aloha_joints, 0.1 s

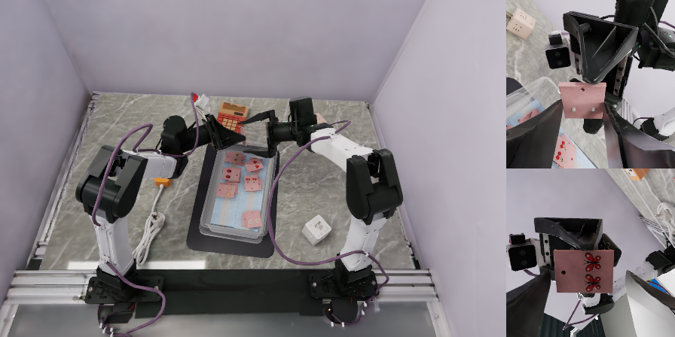R joints 17 107 75 -9 -54 96, 387 -24 206, 19 90 -40, -70 -16 -69, 78. L joints -23 111 57 61 46 -50, 391 -4 210, 37 -93 8, -67 -20 72, 43. Camera -185 21 933, 53 -7 -84, -4 -100 7
[-0.398, 1.944, 0.996, 1.060, 0.797, -0.881, 0.52, 0.290, 1.874, 1.307, -0.163, -0.943, 1.673, 0.93]

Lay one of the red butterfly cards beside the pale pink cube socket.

[-0.398, 1.944, 0.996, 1.060, 0.797, -0.881, 0.45, 0.280, 1.885, 1.311, -0.168, -0.937, 1.673, 0.94]
